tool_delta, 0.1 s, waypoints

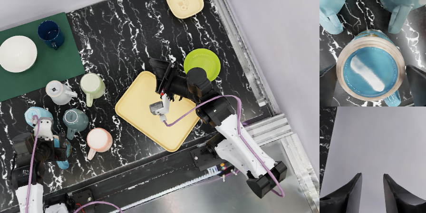R -19 975 344, -88 28 40, -27 -96 7, 29. L -389 1190 113, 3 82 57, 100 1 -7, 88. Camera 1306, 0 98 21, 100 0 0

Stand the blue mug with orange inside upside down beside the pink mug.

R500500500500500500498 L516504440500496500501
